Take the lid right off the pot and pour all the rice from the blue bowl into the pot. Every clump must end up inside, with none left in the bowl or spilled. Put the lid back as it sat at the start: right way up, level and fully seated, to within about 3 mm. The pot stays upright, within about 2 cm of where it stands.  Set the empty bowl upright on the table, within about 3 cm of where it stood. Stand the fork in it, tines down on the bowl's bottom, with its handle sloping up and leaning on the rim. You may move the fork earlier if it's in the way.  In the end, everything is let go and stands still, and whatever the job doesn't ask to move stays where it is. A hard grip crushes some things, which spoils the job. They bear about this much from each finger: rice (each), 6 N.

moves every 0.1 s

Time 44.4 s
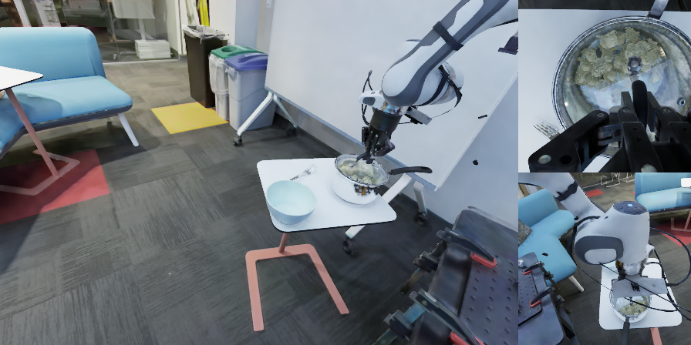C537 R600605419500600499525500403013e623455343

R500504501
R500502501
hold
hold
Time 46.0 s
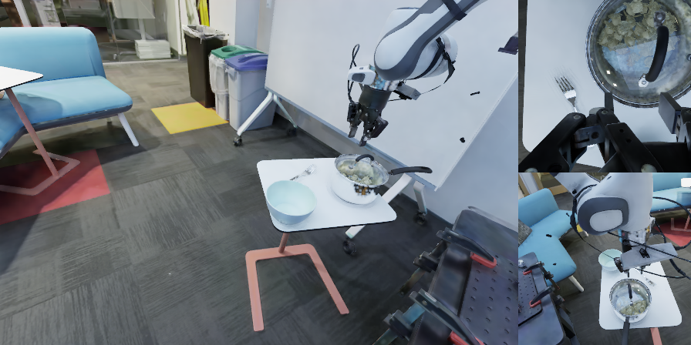C537 R584591422500600503541503409044e620451338

R421556494496482499487
R423562500497483499487
R427559506498484499489
R431554508499485500500
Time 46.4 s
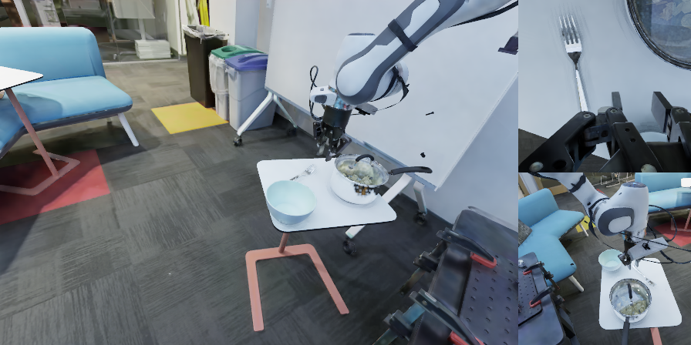C537 R562607420500600500557500418031e610464346

R438548508499489500500
R445545508499492500500
R456542507499496499500
R464540506
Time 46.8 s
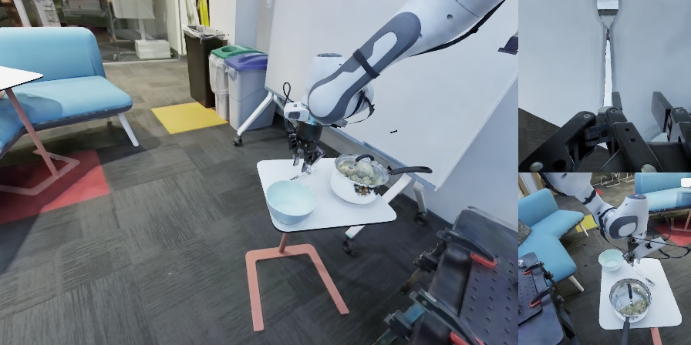C537 R546620421499600501564501423031e602478351

R475536504
R482532504
R490525503
R494519502
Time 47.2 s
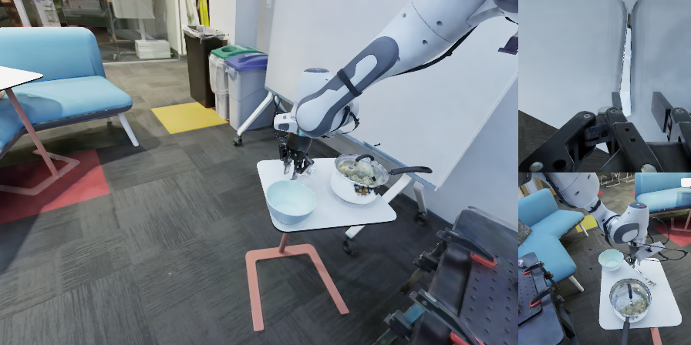C537 R541629422498600500565501424031e598487353

R497511501499501497500
R497505500
R498501500
R498499498499502497500
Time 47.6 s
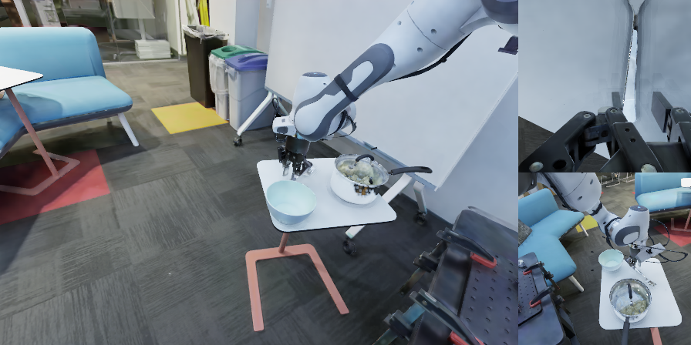C537 R541631423498600501565502424031e598490354

R498499498499502497500
R499500497499502497500
R499500497
R499500498
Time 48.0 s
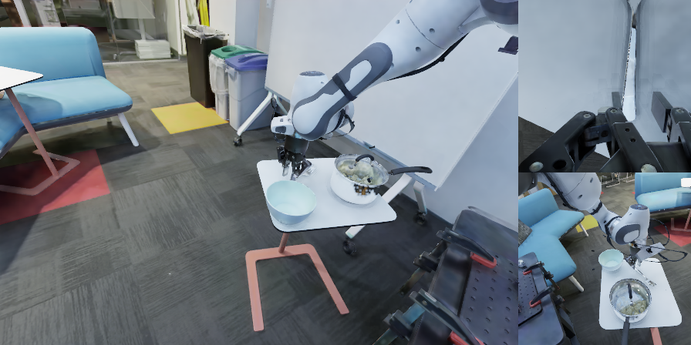C537 R541631423500600500564500423031e597490353

hold
hold
hold
hold
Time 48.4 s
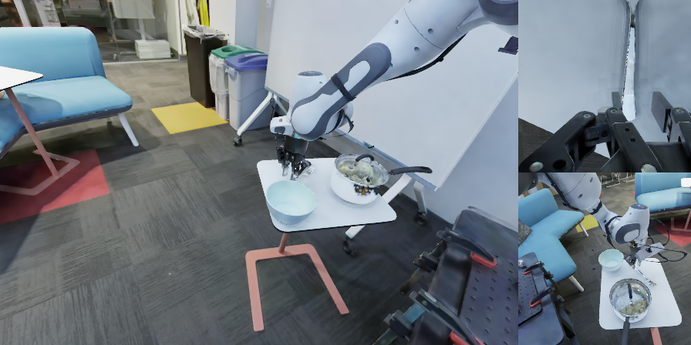C537 R541631423501600500563499423031e597490353

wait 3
R499503501
R498505502
R497507503
R497509502
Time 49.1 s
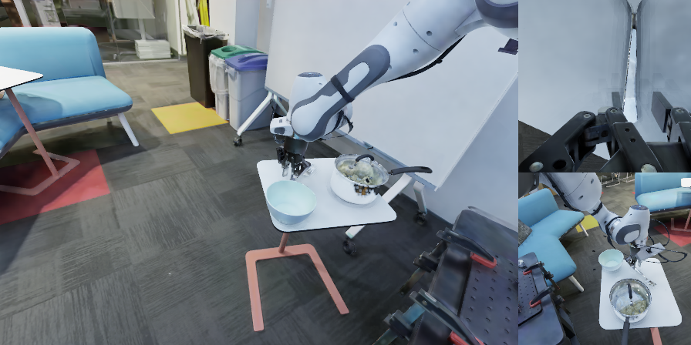C537 R541632423501600500563499422031e596491353

R498510501
R498509501
R498508501
R497507501
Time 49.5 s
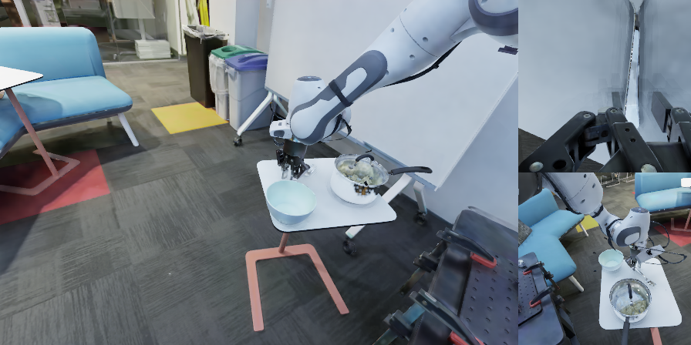C537 R541635423501600500563499422031e596493354

R497506501
R497506501
R498506500
R498506500
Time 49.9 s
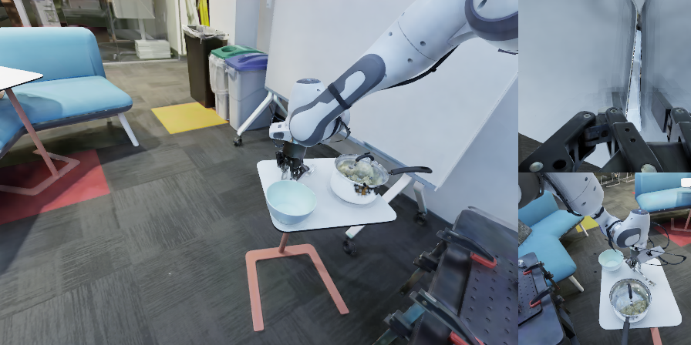C537 R541636423501600499563499422031e596495354

R498506500
R497506501
R497506501
R498508501
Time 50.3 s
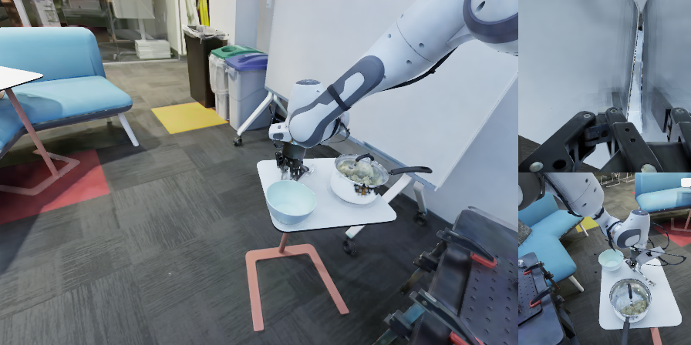C537 R540637423501600499563499422031e596496354

R498510500
R498511499
R499513499
R500500500
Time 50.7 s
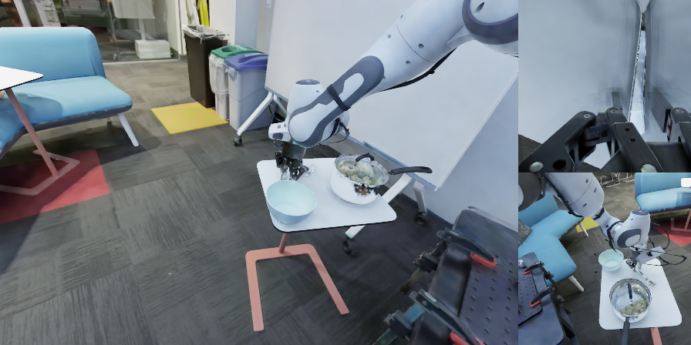C537 R540637424501600500563499422031e596496354

hold
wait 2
R500501500500500500469
R500501500500500500469
R500501499500500500471
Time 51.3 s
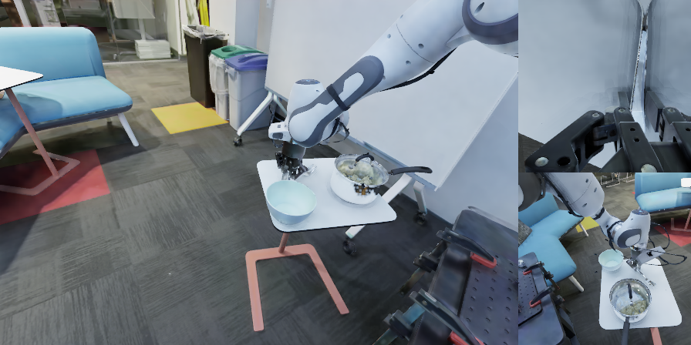C537 R540637424501600500563499422016e596496354

R501502499500500500481
R501502499500500500486
R501502499500500500486
R501502499500500500487
R501502499
R501497499
R501493499
R501483499
R501473498
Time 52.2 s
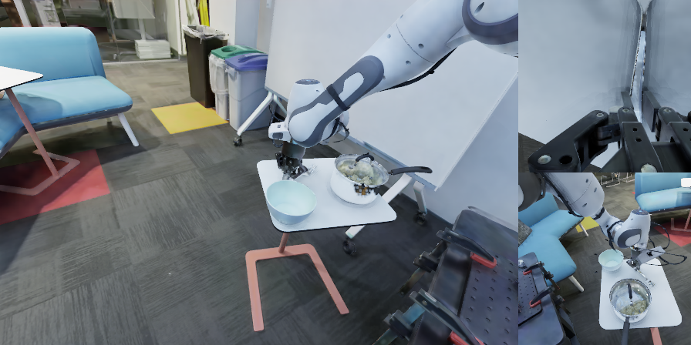C537 R540637424501600500563500422013e596495354

R501461498
R501450498
R502456496
R503466493
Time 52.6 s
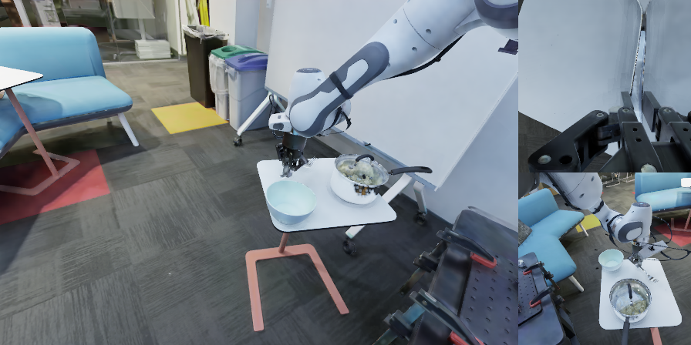C537 R539629426501600502563501423013e596491353

R503477491
R503485490
R502488491
R502488493
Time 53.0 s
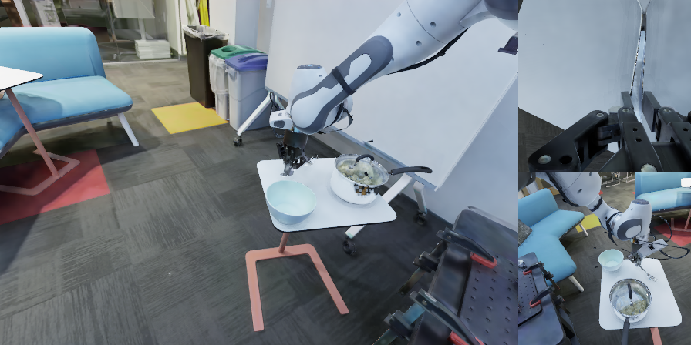C537 R540627425502600501564500423013e597488353

R501488495
R501489497
R501493498
R500498498
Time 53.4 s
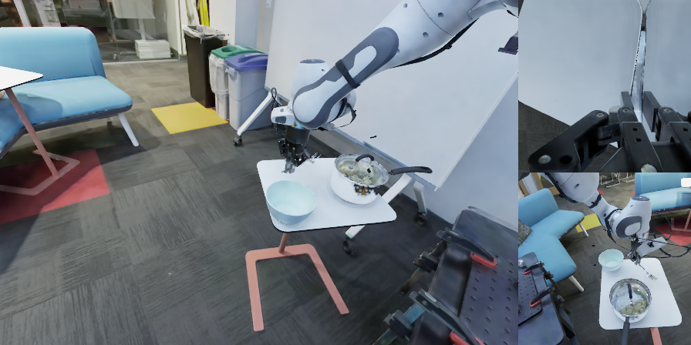C537 R540623424501600500563500422013e598485352

R500501499
R499503500
R499503501
R498503502
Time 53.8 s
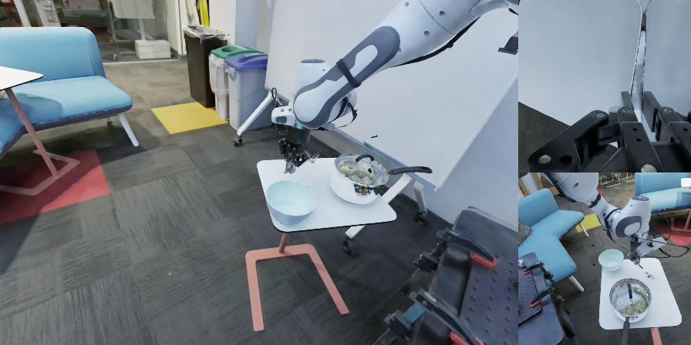C537 R541623423501600500563499422013e598484352

R498502502
R498502502
R498502502
R498502502
R498502502
R498502502
R498502502
R498502502
R498502502
R498502502
R499501502
hold
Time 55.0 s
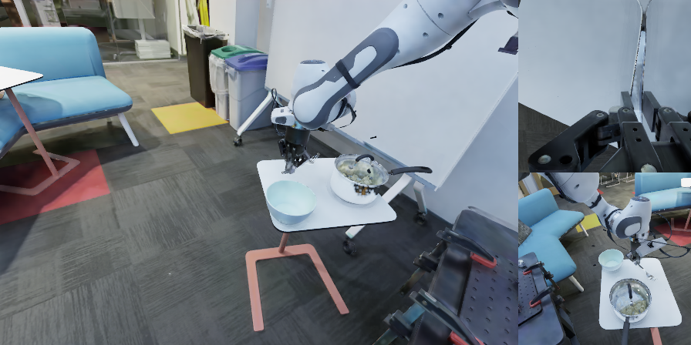C537 R540624424501600500563499422013e598485352

hold
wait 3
R498489494499500501490
R496477489
R489462471493499508490
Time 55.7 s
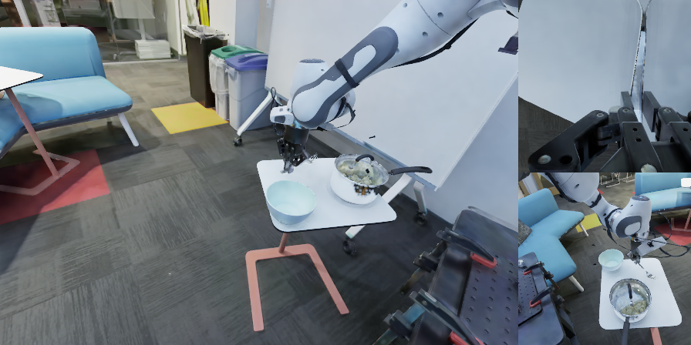C537 R538623423499600499562500422013e599484352

R486449454488499514490
R486441437483499518490
R490438429481498520490
R493439424481497521490
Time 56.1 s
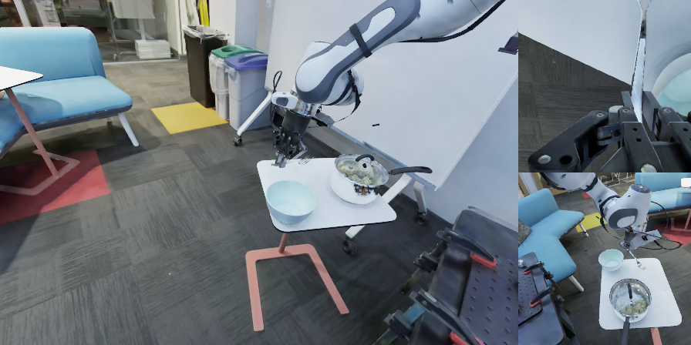C537 R528608410479596484561500420013e608475352

R493442420482497521490
R493444419482496521490
R492446418483496520490
R492457419484496519490
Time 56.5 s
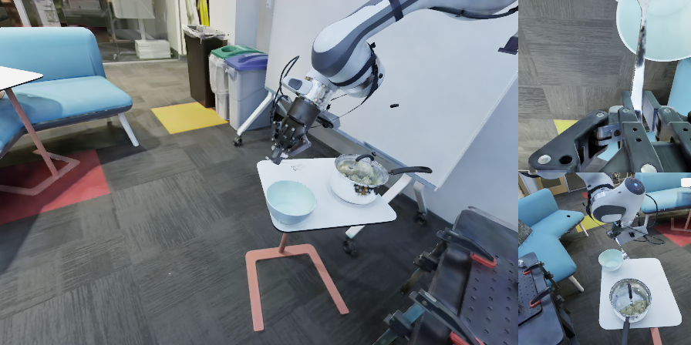C537 R520592390456584467561500420013e621468352

R491468420485497518490
R498502438491497512490
R502531457496497506490
R504550476500498503490
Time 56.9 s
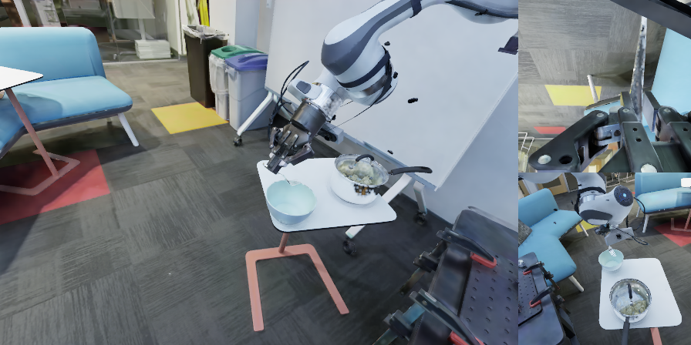C537 R517590374448574457562498422013e628468353

R502557486
R502554493
R501548497503498501490
R500538501503498500490
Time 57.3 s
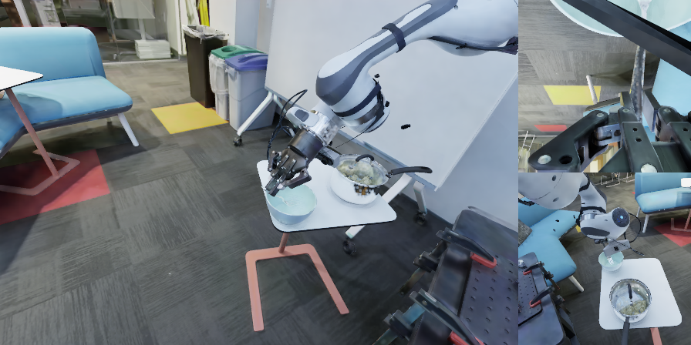C537 R518605370446572456561498421013e627478357

R499530502504498500490
R500523502504497500490
R500519502504497500490
R501514501504497500490
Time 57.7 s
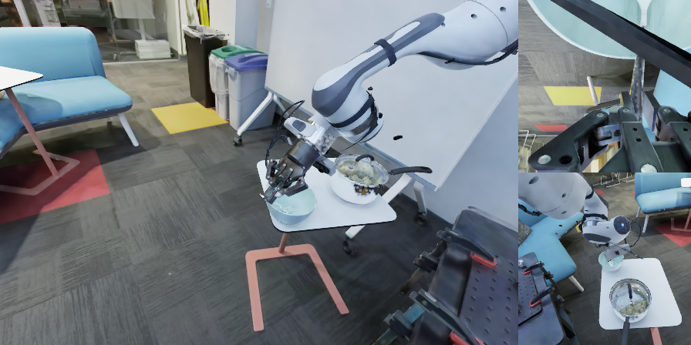C537 R517611371446571456561497421013e626483359

R502510501505497499490
R502507500505497499490
R502506500505497499490
R503505500504497499490
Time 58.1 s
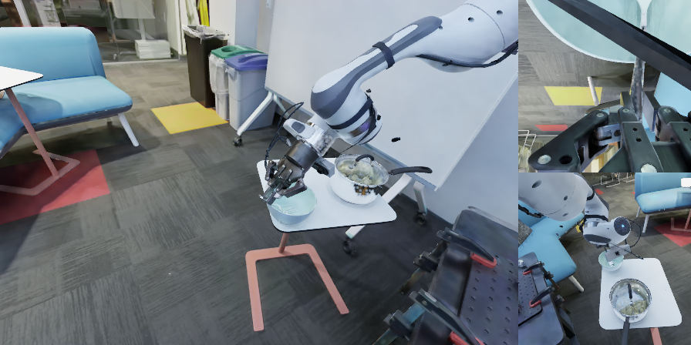C537 R517611371446571456561498421013e626484360

R503505500504497499490
R503504500504498499490
R502503499503498499490
R502501498
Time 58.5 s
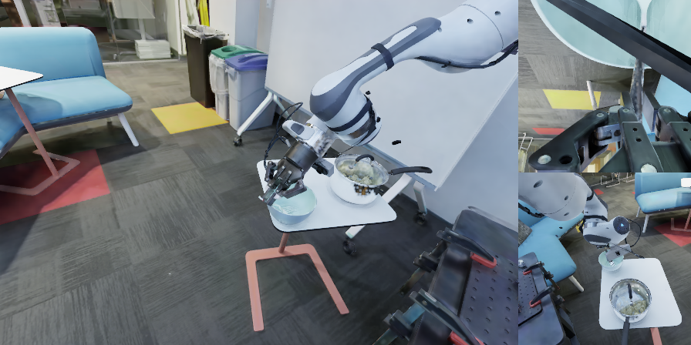C537 R517613371447573457563500422013e625484360

R502500498
R503499499
R503498500
R503498499
R502498499
R502498499
R502498499
R502498499
R502498499
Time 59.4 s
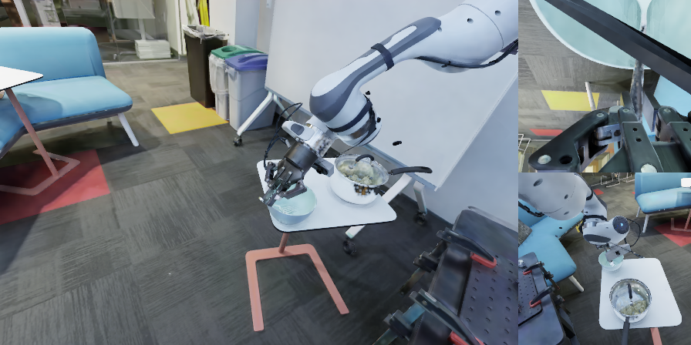C537 R517613371447574457563500423013e625483359

hold
hold
hold
hold
hold
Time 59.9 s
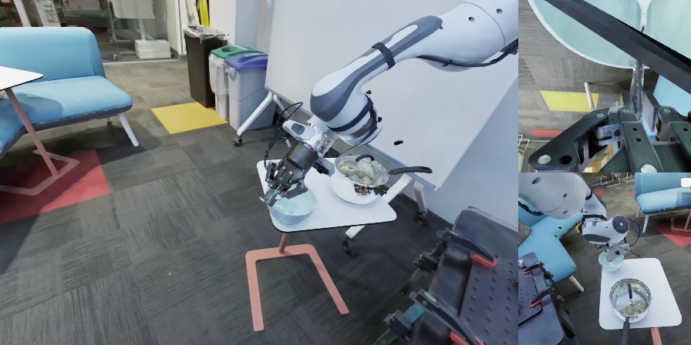C537 R518613371448574457564500423013e625483359

R500500501499501501518
R499499500499501501518
R499499500499501501518
R498499499499501501510
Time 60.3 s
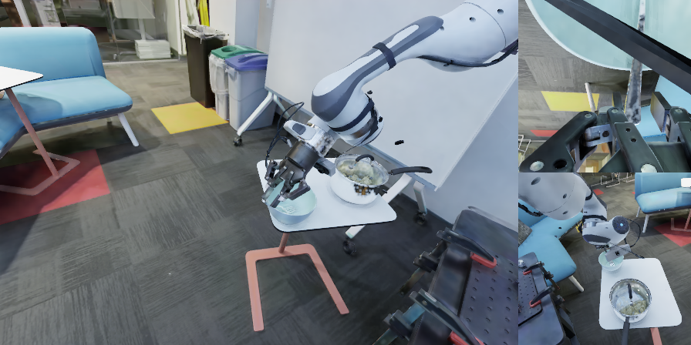C537 R519613371448574458563500422030e625483359

R497499499
R497499499
R497488499
R497478500
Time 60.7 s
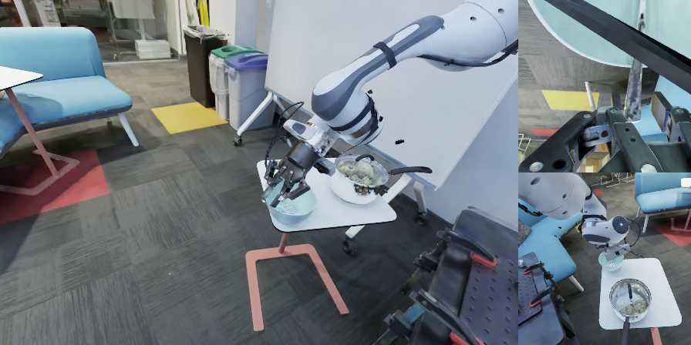C537 R518612371447573457563501422031e626482359

R498467500
R501459500
R504457499
R506458497499499497500
